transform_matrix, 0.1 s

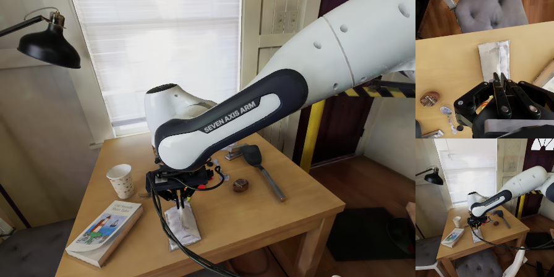R 751 110 102, 1 -1 -100, 80 60 0, 9. Camera 469 435 536, 42 -78 -47, -89 -45 -6
matrix: -0.604 0.797 0.009 0.751 0.797 0.604 -0.007 0.110 -0.011 0.003 -1.000 0.102; gripper: 0.009

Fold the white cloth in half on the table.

matrix: -0.584 0.812 -0.004 0.761 0.812 0.584 -0.003 0.117 0.000 -0.005 -1.000 0.096; gripper: 0.000
